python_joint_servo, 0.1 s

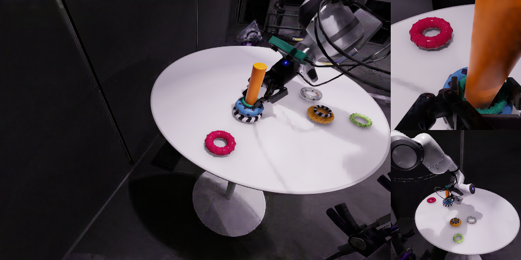R joints -16 54 15 -89 53 121 47, 665 134 69, 0 82 -57, 100 -1 0, 63. Camera 274 526 464, 62 -29 -73, -42 -91 1
arm.servo_j([-0.283, 0.935, 0.260, -1.561, 0.925, 2.115, 0.820])
arm.gripper.move(0.063)

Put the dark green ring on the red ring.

arm.servo_j([-0.293, 0.818, 0.264, -1.639, 0.931, 2.090, 0.852])
arm.gripper.move(0.045)
